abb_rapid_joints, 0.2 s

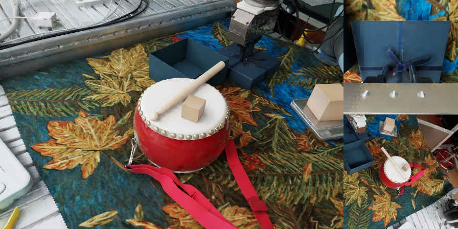R joints -48 -118 136 -108 -90 32, 263 -128 47, 0 0 -100, -99 -17 0, 33. Camera 850 320 445, -45 -59 -67, -82 56 6
MoveAbsJ [-48.2,-117.8,135.6,-107.8,-90.3,32.4], vmax, fine, tool0;
g_MoveTo 32.9;

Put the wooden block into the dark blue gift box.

MoveAbsJ [-48.2,-118.6,133.7,-105.2,-90.3,32.4], vmax, fine, tool0;
g_MoveTo 34.0;
